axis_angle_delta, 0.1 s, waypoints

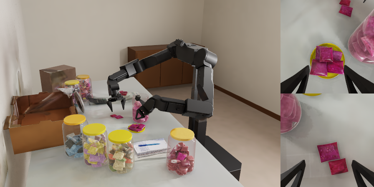R 559 -36 62, -4 46 -89, 100 9 0, 86. L 476 211 102, 41 -49 -77, -77 -63 -1, 63. Camera 981 1630 809, -32 -88 -34, -94 34 0

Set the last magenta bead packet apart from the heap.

right position: 0.0 0.8 -1.5; rotation: 0.00 0.00 -1.00 0.7; gripper: 8.7
left position: 0.0 0.0 0.0; rotation: 0.37 0.54 0.76 0.3; gripper: 6.4
